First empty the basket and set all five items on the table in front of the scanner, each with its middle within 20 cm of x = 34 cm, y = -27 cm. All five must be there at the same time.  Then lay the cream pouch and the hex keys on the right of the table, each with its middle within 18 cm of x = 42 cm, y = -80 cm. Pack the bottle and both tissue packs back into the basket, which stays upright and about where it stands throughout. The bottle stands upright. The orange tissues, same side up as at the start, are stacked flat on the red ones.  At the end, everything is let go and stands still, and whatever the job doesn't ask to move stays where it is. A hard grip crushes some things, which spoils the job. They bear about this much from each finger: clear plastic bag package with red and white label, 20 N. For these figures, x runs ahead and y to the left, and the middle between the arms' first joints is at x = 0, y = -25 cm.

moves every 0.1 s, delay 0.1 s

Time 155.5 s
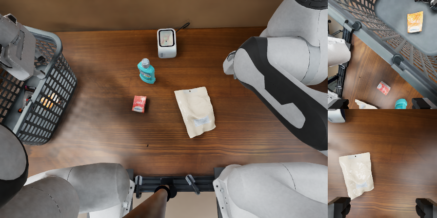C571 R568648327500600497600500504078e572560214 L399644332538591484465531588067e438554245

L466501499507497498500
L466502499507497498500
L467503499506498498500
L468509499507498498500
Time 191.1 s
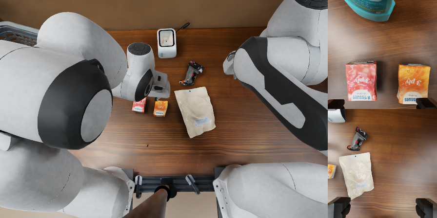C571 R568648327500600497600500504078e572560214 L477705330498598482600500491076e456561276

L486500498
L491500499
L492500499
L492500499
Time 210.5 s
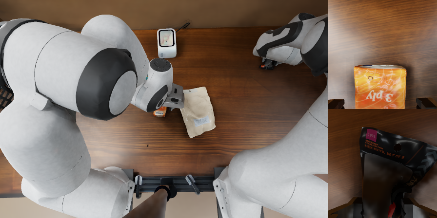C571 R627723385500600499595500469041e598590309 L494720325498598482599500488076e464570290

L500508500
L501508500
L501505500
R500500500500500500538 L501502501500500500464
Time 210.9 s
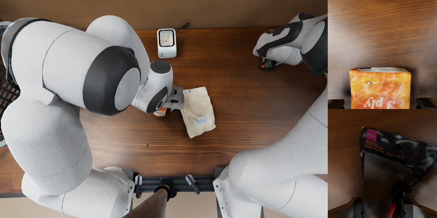C571 R627723385500600499595500469041e598590309 L495723325498598482599500488076e464572292

R500500500500500500538 L500500501500500500464
R500500500500500500526 L500500501500500500480
L500501500500500500492
L500501500500500500494
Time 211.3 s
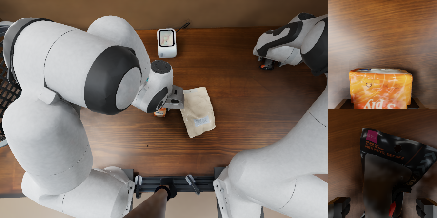C571 R627723385500600499595500469078e598590309 L495722325498598482599500488048e464571291

L500501500500500500494
L500500500500500500494
L500500500500500500504
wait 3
L499485500
L498470501
L497459500
L491462498499498501500
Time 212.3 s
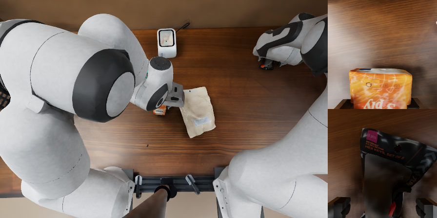C571 R627723385500600499595500469078e598590309 L494713326497599483599501488048e462567285

L486469498498496501500
L482470500498496501500
L480469501498496501500
L479470499497495502500
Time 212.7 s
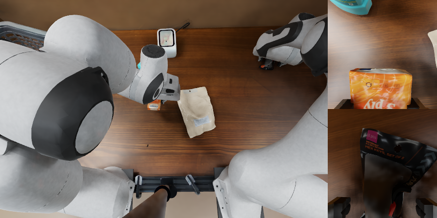C571 R627723385500600499595500469078e598590309 L486699326496598480600503495048e456559270

L478473499497495502500
L478473501498495502500
L479472501498495501500
L479472500498495501500
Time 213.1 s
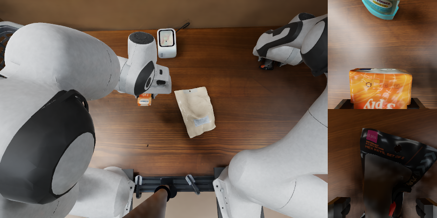C571 R627723385500600499595500469078e598590309 L478689327495597477600506502048e453555260

L478472500498495501500
L478472500498495502500
L478472501497495502500
R500477500 L474466502497494502500
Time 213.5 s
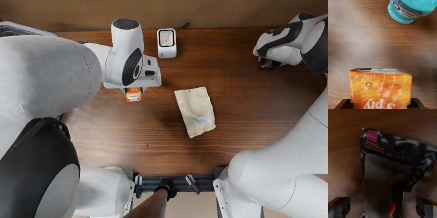C571 R627723385500600499595500469078e597587307 L468678328494596474599509510048e451554250

R500455500 L469461502497492503500
R491442494500501501500 L466457502497492503500
R482448488499502501500 L467459502497493503500
R473476483499505501500 L471469502497494502500
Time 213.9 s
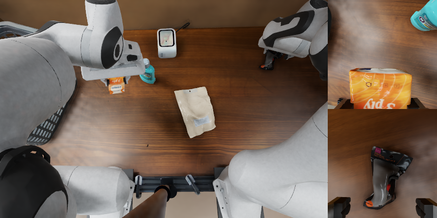C571 R622702383499600499594500467078e592577300 L452659330493595468596515523048e449553241

R470491482499507500500 L473475502497494502500
R470499481499506500500 L475479501498495502500
R471498481500506500500 L473479502498494502500
R471496481500506501500 L471481501499493501500
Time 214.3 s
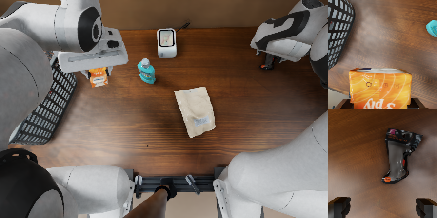C571 R611700376499600498591500459078e587571294 L442652331493594465594518530048e448553239

R470498482500506501500 L471483502499493500500
R470499482499506500500 L471487502500493500500
R470499482499506500500 L470489503501492499500
R470499482500506500500 L469491503502491499500
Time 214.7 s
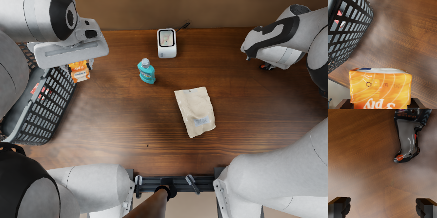C571 R599700368497600496587501451078e582567290 L428646332497594465589519542048e447553239

R470499482500506501500 L468493504502491499500
R470498482499505501500 L468495504501491499500
R471498483499505501500 L469497504501491499500
R470498483500506500500 L468499504501492499500
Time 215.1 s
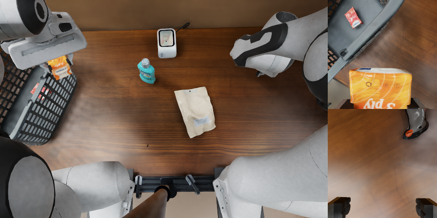C571 R584700360496600496582501443078e577563285 L412644333503595468581517556048e445553242

R469499481500506500500 L468499505502492499500
R469499481500506500500 L468500505502492499500
R470498482499506501500 L467500505502492499500
R470499482499506501500 L469500505502492498500
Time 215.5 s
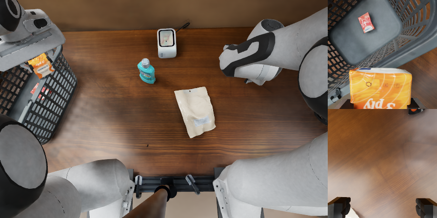C571 R573700353495600495578501437078e573561281 L399644334506595470574516565048e442553247

R470499483500506501500 L469500505503492498500
R470498482500506500500 L469505506503491498500
R470498482499506500500 L470509506502490499500
R470498482499506500500 L471511506502490498500
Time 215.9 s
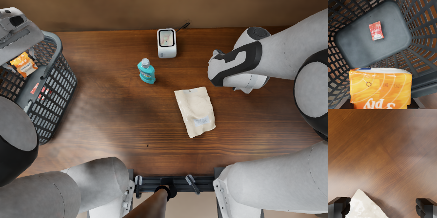C571 R559699344493600494571501430078e569559276 L383647336512596475562513577048e438554254

R470499483500506501500 L474517506503492498500
R470499482500506501500 L478522505504495499500
R470499482500505501500 L481526504504496499500
R469498482499505500500 L486529504504497499500
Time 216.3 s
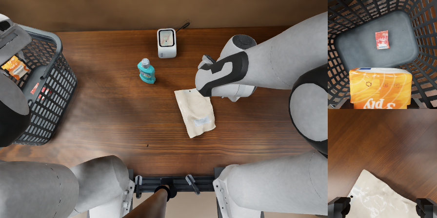C571 R546699337492599494565501424078e565558272 L373656337514597480555509583048e433556261

R470499482499506500500 L489531503503498499500
R470499482500506501500 L493533503503498500500
R470499482500506501500 L495534503504498500500
R470499481499506501500 L495533502504499499500
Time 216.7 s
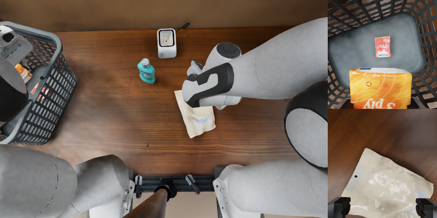C571 R535699330490599494559501419078e562557269 L369669338514598484553507585048e430559268

R470498483499506500500 L495534501503499499500
R470498483500506501500 L495534503503498499500
R471499483500505500500 L496532503504498500500
R475500484500505500500 L497527502503499500500
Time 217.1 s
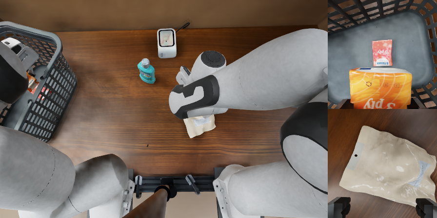C571 R521699322489599493551500414078e559557267 L366685338515598488550503586048e426563275

R482499490500504500500 L498519502502499500500
R487499492500503501500 L500512503
R488500493 L500507503502500499500
R487500493500502500500 L500506502
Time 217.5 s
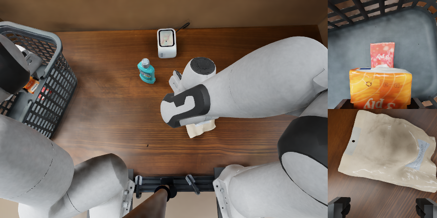C571 R515699318488599494548500412078e557557266 L365690338515598489550502587048e424565279

R489500494 L500505502
R492500496500502500500 L500505502
R494500497 L501503502
R493500497 L501503502502499499500
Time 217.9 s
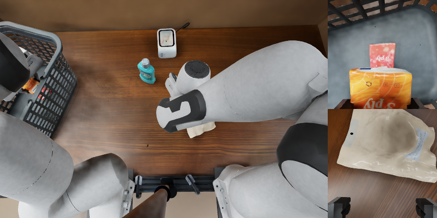C571 R513699317488599494546500411078e556557265 L365692338515598489550502587048e423566280

R492500496499501500500 L501503502
R492500496 L501504501
R496500498 L501503501
L501501502
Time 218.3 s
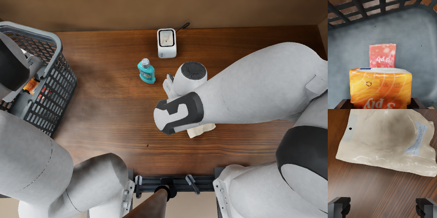C571 R510698315488599493545499411078e556557265 L365693338515598490549501587048e422566281

L501499502
L502499501
L502499501
L502499501
hold
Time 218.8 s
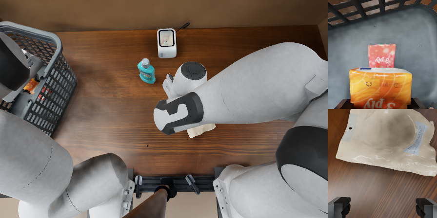C571 R510698315488599493545499411078e556557265 L365693339516598491549500587048e422566281

hold
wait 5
R499515499
R498530498
R498540498
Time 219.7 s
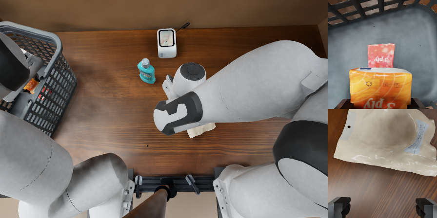C571 R510704314488599492545499411078e554559271 L365693339516598491549500587048e422567281

R499536500 L494512504
R499528501 L488521506
R499523501 L485526508
R500520501 L489520507
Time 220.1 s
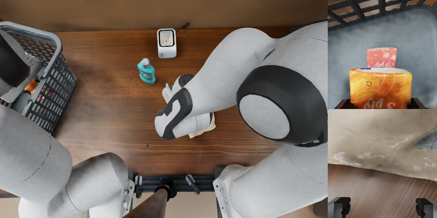C571 R509717314488599492545499411078e549567286 L362700340516598491549500587048e420569284

R501514501 L493510506500501501500
R501507501 L496510503
R500502501 L497512502
R500501501 L498511501
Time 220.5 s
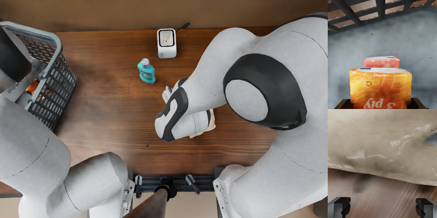C571 R509721314488599493545499411078e547571291 L360704341515598490550501587048e417573288

R501502501 L497508502
R501503501 L498507501
R501502501 L498509502
R501502500 L498510502
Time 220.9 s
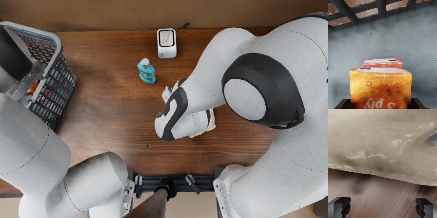C571 R509722314488599493545499411078e547571292 L360707341515598491550501587048e416575290

L498506502
L498503501
hold
hold
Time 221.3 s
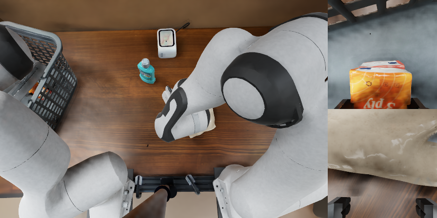C571 R509722314488599493545499411078e546572292 L359708341515598491550501587048e415576291

hold
hold
R511500504 L499501501500500500525
R521500507 L500501500500500500525
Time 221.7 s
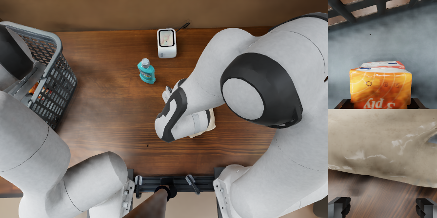C571 R510722314488599493545499411078e548572293 L359709342515598491550501587056e415576291

R528499509 L500500500500500500515
R526499507
R527498505500501501500 L502485500501500499500
R532499505500502501500 L504470501
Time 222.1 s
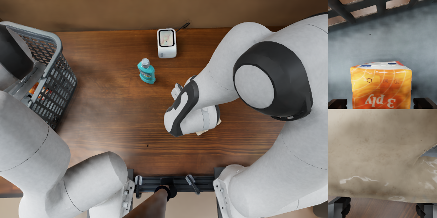C571 R522723318488599493544499410078e554571295 L359708342515598491550500587070e416574289

R536499506500502500500 L506460500501501498500
R534499505500502500500 L506462498
R532498504500502500500 L506467498500501499500
R534499504 L506467499
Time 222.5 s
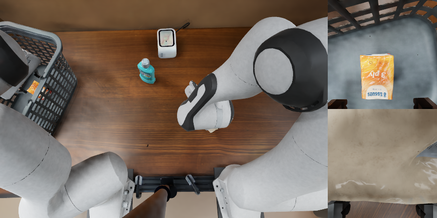C571 R539723321488599494541499409078e565570296 L362690343518598493551497586070e421567281

R535499505500502501500 L506464498501500499500
R534499505 L505465498
R534499504500502500500 L505466499501501499500
R533499504 L506466499500501499507
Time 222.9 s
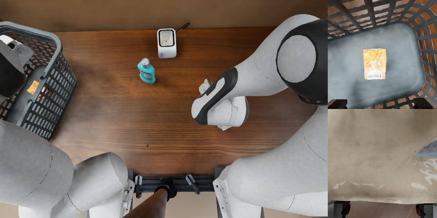C571 R552723323487599494538500408078e573570296 L363677343519598495551495586070e425562274

R533499504500502500500 L505465499500501499507
R534499505 L505465499
R536499505500502500500 L508465500501501499500
R535499505 L511466500
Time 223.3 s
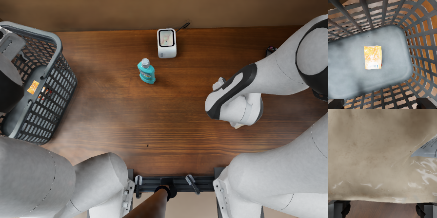C571 R567722325487599495535500406078e581569294 L366663344520598496553492585076e429559267

R533499505500501500500 L512467499501500499500
R534500504499502501500 L518471501501502499500
R535500505499502501500 L524475502501503498500
R535500505500502500500 L527477503501504498500
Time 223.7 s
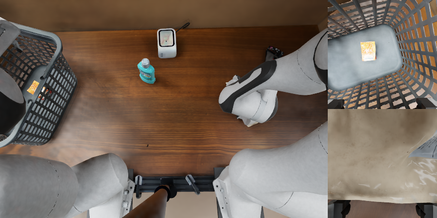C571 R581722327487599495532500405078e588569292 L373650345522598498555489583076e433556260

R534500506 L529484503502504499500
R533500505500502500500 L533490503502505499500
R534501505 L536495503502506499500
R526496503 L535497505502505499500
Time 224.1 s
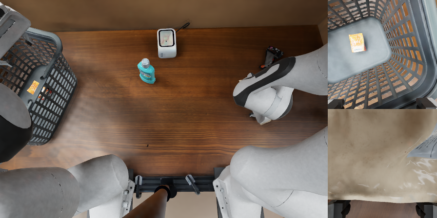C571 R596722329487599496530500404078e593569289 L386645347524597499561486578076e438554254

R516492502499501501500 L534499504502505499500
R510488502 L535502504502505499500
R504482501 L535502504502504499500
R499478499 L535502504502504499500
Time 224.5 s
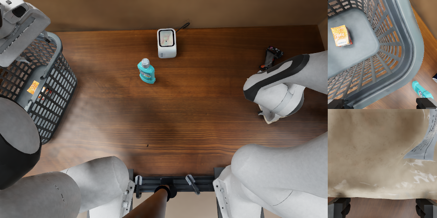C571 R601718330487599496529500404078e593566284 L401645349526597500567482572076e441554250

R493475497 L534503503502504499500
R495470498 L534505504502504501500
R499466499 L533506504501504503500
R501463499 L534506504501504503500
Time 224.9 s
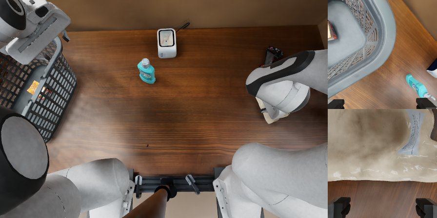C571 R600706330487599496529500404078e585560274 L415646352525597501572481567076e443553247

R499463499 L533506504500504504500
R498465498 L532507503500503504500
R499465499 L533508503500503505500
R499470499 L533508503501503504500
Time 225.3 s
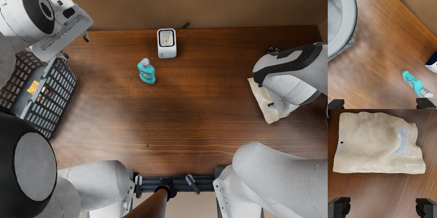C571 R600691329487599496529500404078e573555261 L430649354520598499577485562076e446553247

R499475499 L532508503501503504500
R500479499 L531508504500503504500
R500487499 L532509504500503505500
R499496499 L532510505500503504500
